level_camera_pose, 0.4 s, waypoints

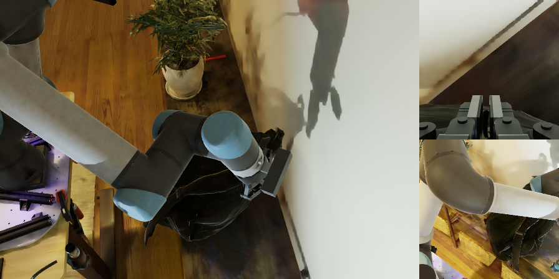R 130 693 352, 37 92 15, -43 31 -85, 5. Camera 1333, 0 82 57, 100 0 0
R533673338537592515457531415005

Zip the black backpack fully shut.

R531676337536592515457531415000
